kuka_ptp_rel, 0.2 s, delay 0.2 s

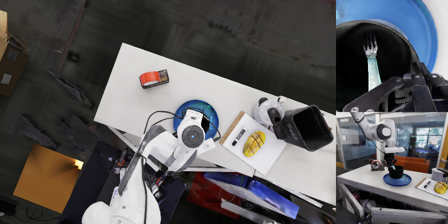R joints -21 -1 9 -138 -1 138 -63, 483 -102 108, 2 -2 -100, -78 63 -3, 4. Camera 487 -8 1003, 4 2 -100, 44 -90 0

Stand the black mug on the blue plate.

PTP_REL {A1 -0.02, A2 0.78, A3 -0.06, A4 -0.14, A5 -0.25, A6 0.86, A7 0.33}
GRIP(0.0)
